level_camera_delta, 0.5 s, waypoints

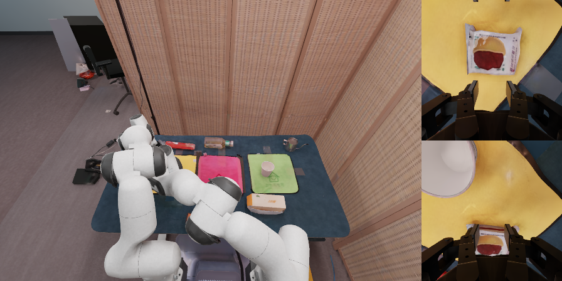R -292 1053 633, -17 96 21, -79 -1 -61, 37. L -379 1052 742, 14 98 -16, -79 1 -61, 40. Camera 1133, -2 76 64, 100 2 0

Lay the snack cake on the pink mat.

R496502504501501500500 L496503503500499502499
